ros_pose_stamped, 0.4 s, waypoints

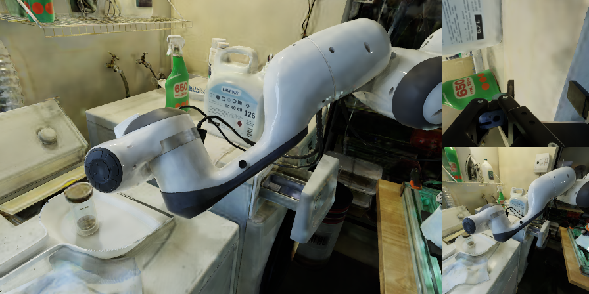R 707 189 14, 23 -89 -38, 5 40 -91, 61. Camera 334 727 373, 36 -80 -47, -90 -44 5
pose: {position: {x: 0.7075, y: 0.1894, z: 0.0138}, orientation: {x: -0.045, y: 0.830, z: -0.544, w: 0.111}}
gripper: {position: 0.0612}

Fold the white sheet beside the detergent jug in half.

pose: {position: {x: 0.7085, y: 0.1824, z: 0.0127}, orientation: {x: -0.049, y: 0.834, z: -0.537, w: 0.120}}
gripper: {position: 0.0379}
